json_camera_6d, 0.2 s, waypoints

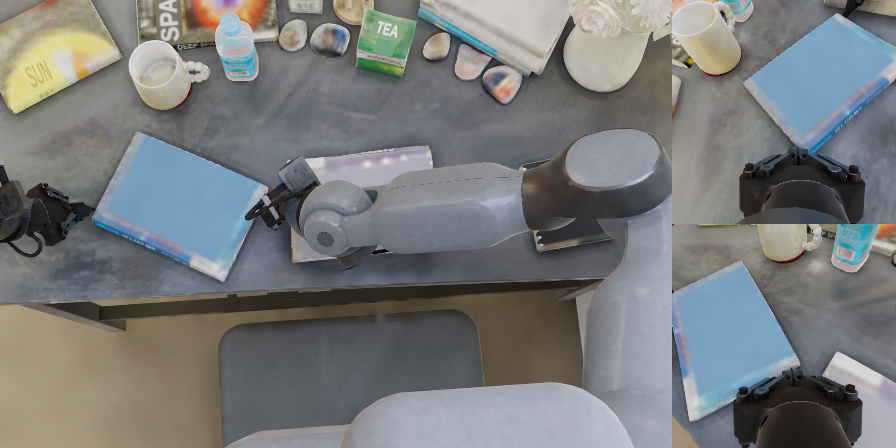R -112 -43 1349, -39 -11 91, 76 -61 25, 0. L -391 -21 1341, 39 -7 92, 42 90 -11, 0. Camera 1325, 0 -20 -98
{"right": {"position": [-0.112, -0.043, 1.349], "rotation": [-0.528, -0.787, -0.320, 0.755, -0.607, 0.247], "gripper": 0.000}, "left": {"position": [-0.391, -0.021, 1.341], "rotation": [0.818, -0.430, -0.382, 0.421, 0.900, -0.110], "gripper": 0.000}}

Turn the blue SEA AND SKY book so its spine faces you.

{"right": {"position": [-0.123, -0.070, 1.352], "rotation": [-0.549, -0.765, -0.336, 0.740, -0.632, 0.231], "gripper": 0.000}, "left": {"position": [-0.388, 0.002, 1.338], "rotation": [0.835, -0.390, -0.388, 0.368, 0.920, -0.133], "gripper": 0.000}}
